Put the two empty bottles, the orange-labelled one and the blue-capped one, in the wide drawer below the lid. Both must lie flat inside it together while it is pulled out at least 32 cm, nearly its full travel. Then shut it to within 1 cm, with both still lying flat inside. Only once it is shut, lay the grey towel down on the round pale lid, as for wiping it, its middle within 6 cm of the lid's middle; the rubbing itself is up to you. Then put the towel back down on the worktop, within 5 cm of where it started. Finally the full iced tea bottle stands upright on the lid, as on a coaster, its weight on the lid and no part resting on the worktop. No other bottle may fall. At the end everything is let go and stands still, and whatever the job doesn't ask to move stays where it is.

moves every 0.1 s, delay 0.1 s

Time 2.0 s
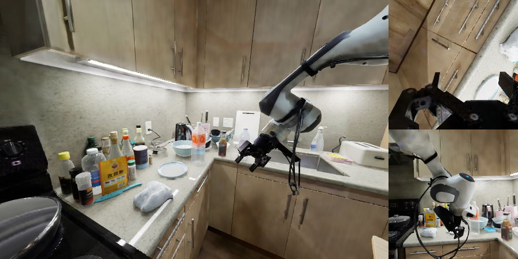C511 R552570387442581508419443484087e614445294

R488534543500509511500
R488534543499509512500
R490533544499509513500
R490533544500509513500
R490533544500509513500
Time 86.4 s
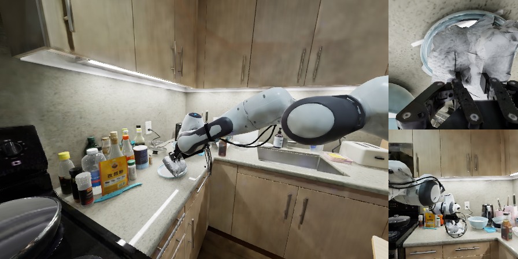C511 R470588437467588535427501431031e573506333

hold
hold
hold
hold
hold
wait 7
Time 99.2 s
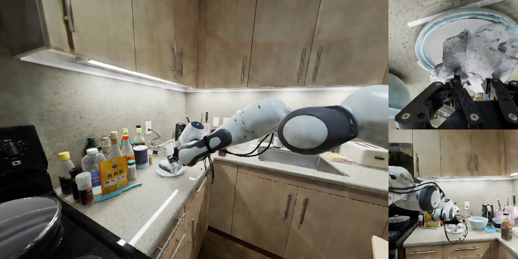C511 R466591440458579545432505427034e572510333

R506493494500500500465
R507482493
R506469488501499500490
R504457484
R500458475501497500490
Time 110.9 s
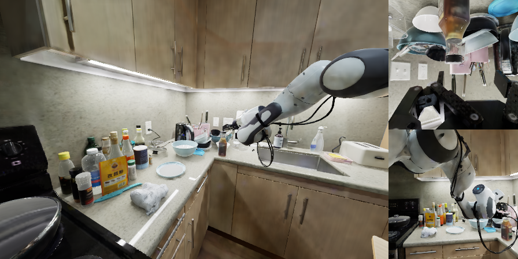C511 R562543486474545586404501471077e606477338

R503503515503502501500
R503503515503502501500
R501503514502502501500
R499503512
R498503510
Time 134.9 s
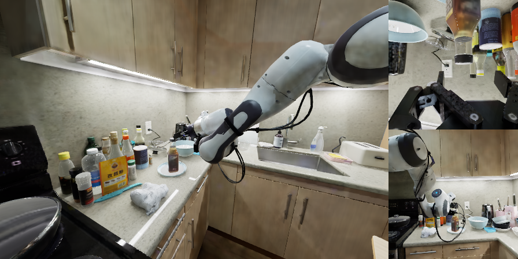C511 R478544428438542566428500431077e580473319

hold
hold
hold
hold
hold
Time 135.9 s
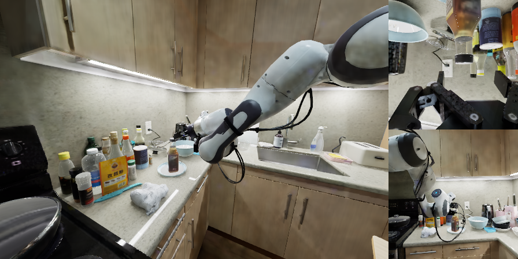C511 R478544428438542566427500431077e580473319

hold
hold
hold
hold
hold
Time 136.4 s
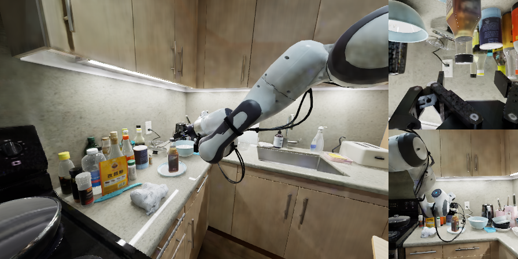C511 R478544428438542566427500431077e580473319

done
